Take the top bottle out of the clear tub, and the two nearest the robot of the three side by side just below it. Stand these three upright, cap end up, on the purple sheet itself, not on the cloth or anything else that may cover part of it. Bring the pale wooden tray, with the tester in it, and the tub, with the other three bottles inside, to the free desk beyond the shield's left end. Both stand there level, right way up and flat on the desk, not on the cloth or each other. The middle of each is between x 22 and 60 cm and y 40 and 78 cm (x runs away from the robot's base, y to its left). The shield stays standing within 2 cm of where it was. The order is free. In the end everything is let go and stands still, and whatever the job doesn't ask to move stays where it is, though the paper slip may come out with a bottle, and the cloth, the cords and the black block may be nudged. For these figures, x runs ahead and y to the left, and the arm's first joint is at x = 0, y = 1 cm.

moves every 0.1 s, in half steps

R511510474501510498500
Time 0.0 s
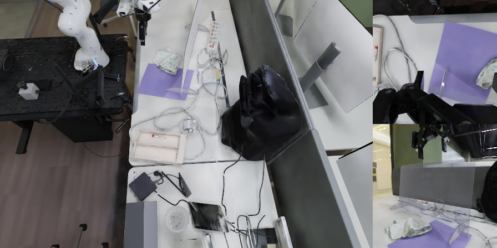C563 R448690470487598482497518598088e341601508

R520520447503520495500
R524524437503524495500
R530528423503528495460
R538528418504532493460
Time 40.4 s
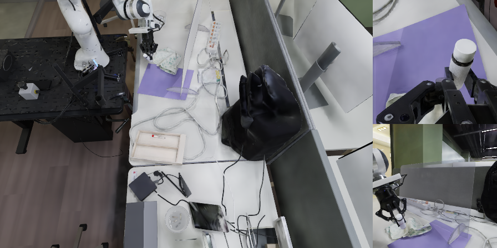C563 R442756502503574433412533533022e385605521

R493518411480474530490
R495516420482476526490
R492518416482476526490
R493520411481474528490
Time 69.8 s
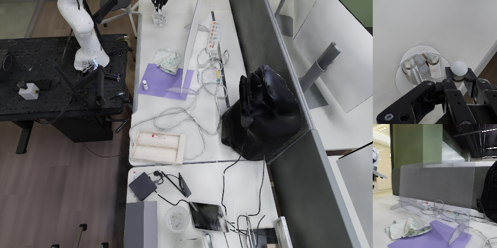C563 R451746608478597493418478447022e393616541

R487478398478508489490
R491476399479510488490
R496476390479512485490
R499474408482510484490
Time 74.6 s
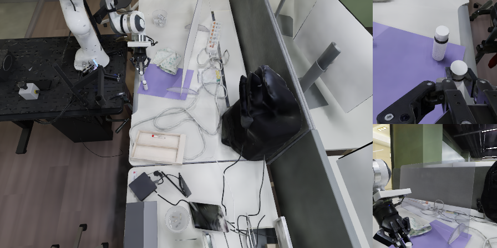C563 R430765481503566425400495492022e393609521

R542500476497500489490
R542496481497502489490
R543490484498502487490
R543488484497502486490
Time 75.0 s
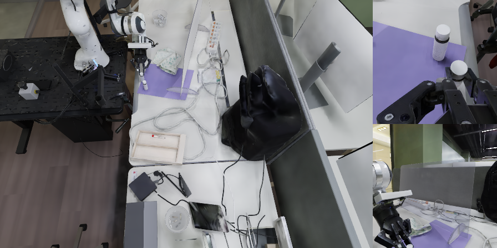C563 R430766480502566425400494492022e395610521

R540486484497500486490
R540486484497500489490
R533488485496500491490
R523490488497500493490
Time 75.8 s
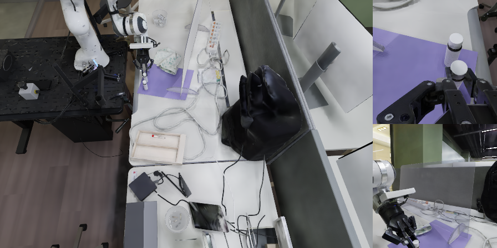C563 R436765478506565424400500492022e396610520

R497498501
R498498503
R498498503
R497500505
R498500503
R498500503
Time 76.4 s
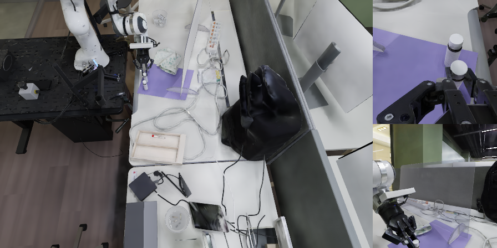C563 R436765478506565424400500492022e396610520

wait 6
R497506501501502498490
R497512501504502498490
R497514501
R499520502
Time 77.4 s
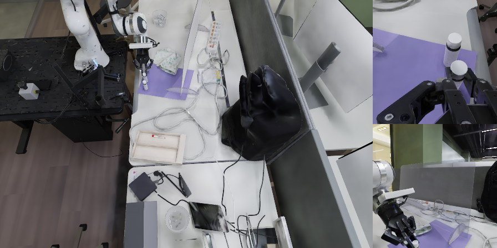C563 R435765478506564424400501493022e396611520

R501524503
R502524504
R504528505
R509530505
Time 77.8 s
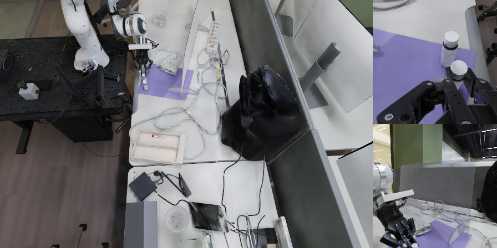C563 R434767478506564423400501493022e397611521

R510528506
R513530506
R500500500500500500490
hold
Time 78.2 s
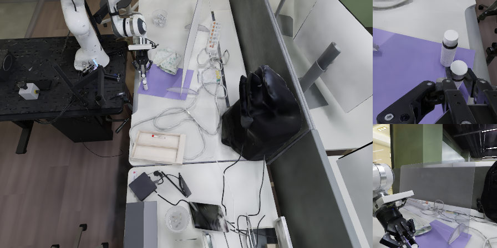C563 R434767478506564423400501493022e398612521

hold
hold
R500500500500500500525
R500500500500500500525
R500500500500500500524
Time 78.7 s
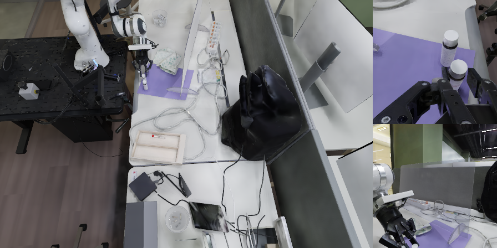C563 R434767478506564423400501493036e398612521

R500500500500500500515
R500500500500500500505
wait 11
R498482515
R497462531
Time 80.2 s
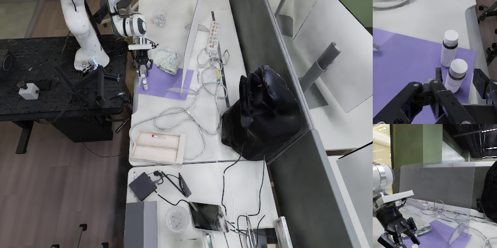C563 R434767478506563423400501493046e397611521

R495432551508496502500
R492404563515492507500
R494404576522488511500
R494410583525486513500
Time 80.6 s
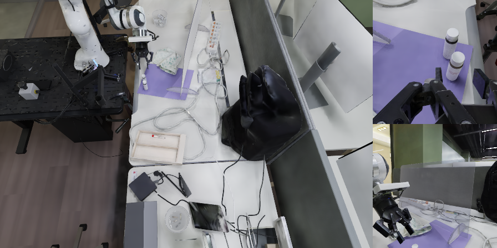C563 R435758487507568427401499490046e386606518

R493426585527484514500
R497448590525484513500
R500468593525484513500
R503482600525484513500
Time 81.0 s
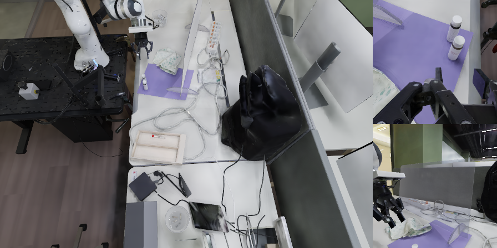C563 R435751500509575435402496483046e372601514

R503492576521488512500
R508496580522488511500
R515498586523488512500
R521496601525486513500
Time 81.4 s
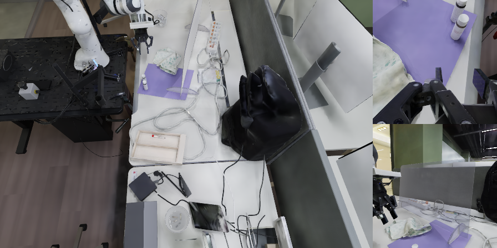C563 R435750511508581442403493477046e370600514

R521496581520488510500
R524496584521486508500
R525498590523486509500
R524498603526486511500
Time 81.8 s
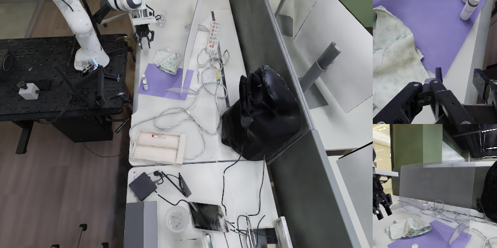C563 R436750522507586450405491471046e369600515

R523496582520488510500
R525498586520488510500
R527502591522486511500
R527504605523486512500
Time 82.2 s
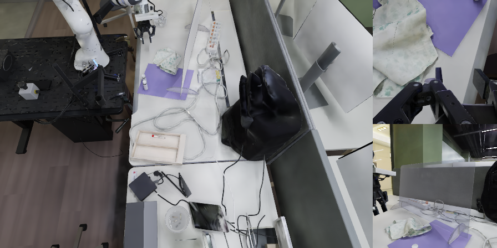C563 R437749534506590458407490466046e369601516

R526506584520488510500
R527508587520488510500
R527510594522486511500
R529508606523484512500
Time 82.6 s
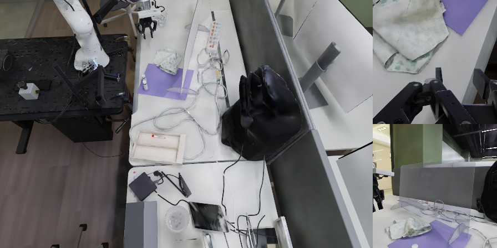C563 R439749545504594466409489460046e371601518

R528508585518488509500
R529508588518488509500
R530510593523486509500
R531510607524486510500
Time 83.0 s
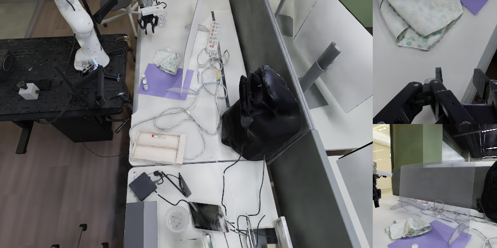C563 R440749556502596474412489454046e373602521

R530510586519488507500
R531510589518488509500
R531512596523486509500
R533512609524484510500
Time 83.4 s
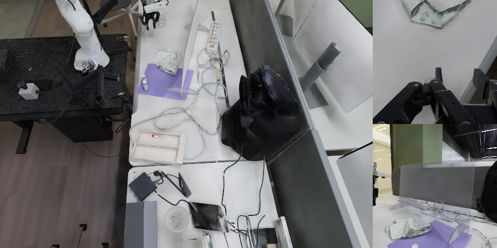C563 R441750568499598482415490449046e376603525

R532510587519488507500
R533512588519488507500
R534512595523488509500
R535512608524486510500
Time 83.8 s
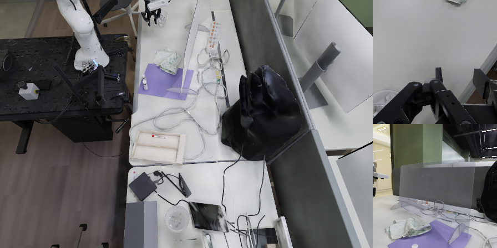C563 R443750579495599490418490444046e380605528

R534510586519488507500
R536512587520488505500
R537512590523488509500
R538512603525486508500
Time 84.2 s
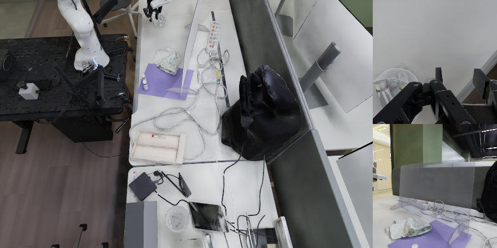C563 R444750591492600498421492439046e383608532

R537510581521488508500
R538516584521488508500
R537518586521488508500
R535518589523488509500
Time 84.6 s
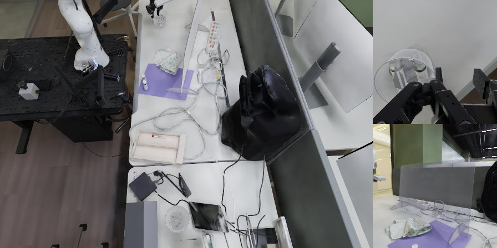C563 R446751602488599505425494434046e388611535

R534518583521490508500
R534518572519492507500
R531518561517492506500
R530516551516494505500
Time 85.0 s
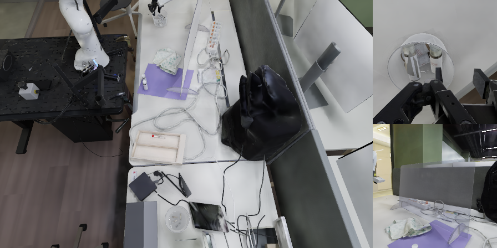C563 R447753611485598511428496431046e393614538

R529514545513494506500
R527512540511496505500
R527510537511496505500
R524510533511496505500
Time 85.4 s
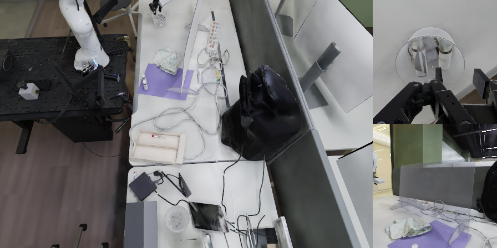C563 R448754615483598513429498429046e395616540

R523510532511496505500
R522508530511496505500
R520508524510496503500
R520506517508498502500
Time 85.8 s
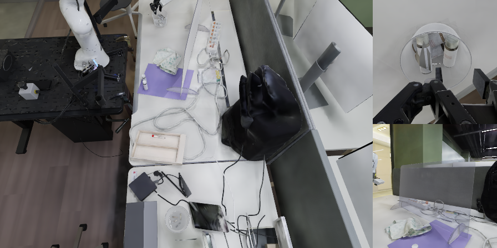C563 R448755618482597515430498428046e397617540

R519504514508498502500
R519504511508498502500
R519502511508500502500
R518504509
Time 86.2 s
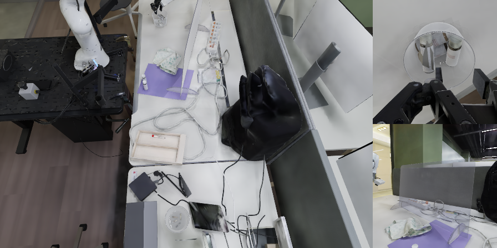C563 R450755619482597517430499428046e398618540

R513504506
R506504506
R500502504
R496500502
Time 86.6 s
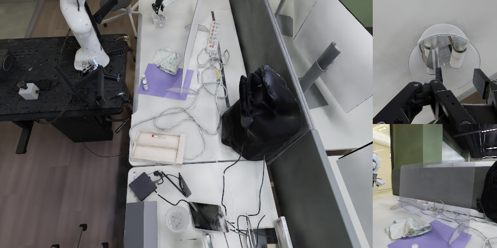C563 R451756619481596519430500428046e399619541

hold
hold
R499498497
R499498497
R499498497
R499498497
R499498497
R499498497
R499498497
R499498497
R499498497
R499498497
R499498497
R499498497
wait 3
R498500496
hold
hold
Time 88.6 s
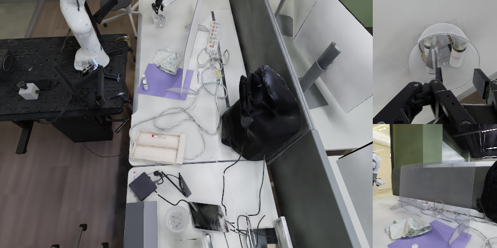C563 R451756619481596519430500428046e399619540

hold
hold
hold
R499510502489502503483
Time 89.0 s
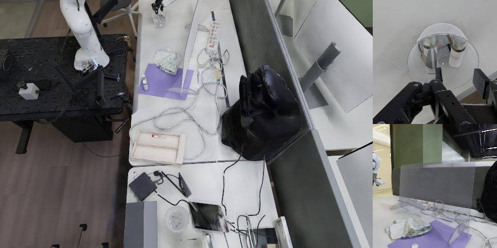C563 R451756619481596518430500428044e399619541

R499522502480506506483
R498534503468508511486
R502546508458508515500
R509554512456508515500
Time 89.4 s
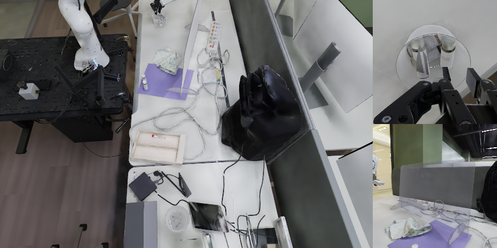C563 R447758618477597506427487433029e399621545

R515562514455510517500
R519562511464508513500
R521560508473504510500
R520554502482502506500
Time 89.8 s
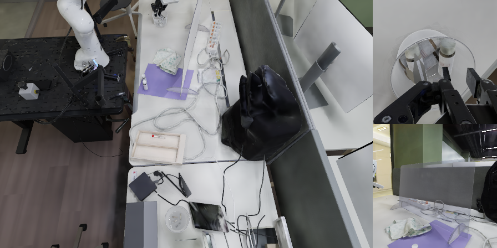C563 R447764619470595493426472439029e402629552

R516548500487500502500
R511544497490498501500
R508540498493498500500
R508538498494498499500
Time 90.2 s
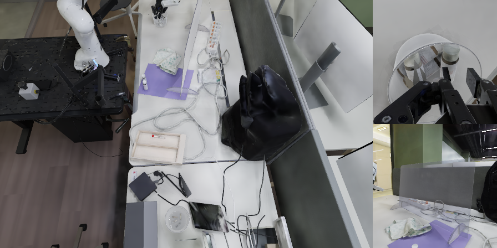C563 R446769619469595490426470440029e404632553

R510536499
R512536500
R512538500
R510540499
